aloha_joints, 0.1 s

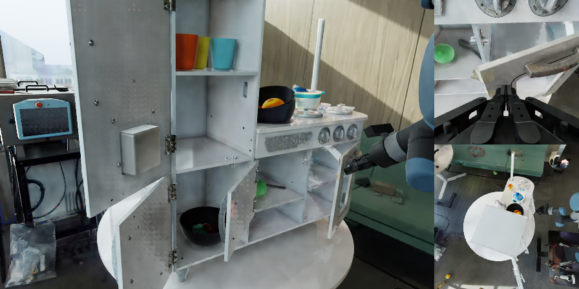R joints -260 -26 121 -216 -50 -45, 379 -479 316, 70 -29 -65, -39 -92 0, 1. Camera 175 471 638, 59 -76 -28, -78 -62 3
[-4.542, -0.457, 2.106, -3.778, -0.873, -0.792, 0.02]

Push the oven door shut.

[-4.483, -0.422, 2.065, -3.866, -0.907, -0.678, 0.00]
